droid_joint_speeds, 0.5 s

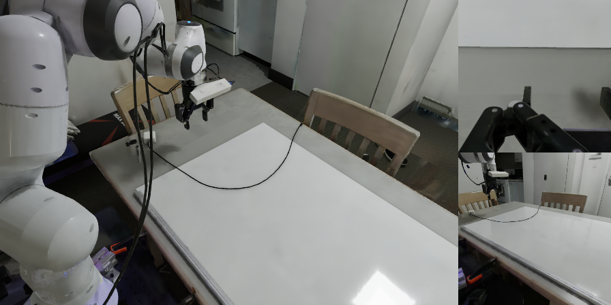R joints 25 27 6 -110 -3 136 -59, 538 319 131, -1 0 -100, -100 -1 1, 74. Camera 54 -450 793, 48 58 -66, 77 -64 0

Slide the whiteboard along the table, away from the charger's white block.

[-0.01, 0.00, 0.01, 0.00, -0.01, 0.01, 0.01, 0.00]
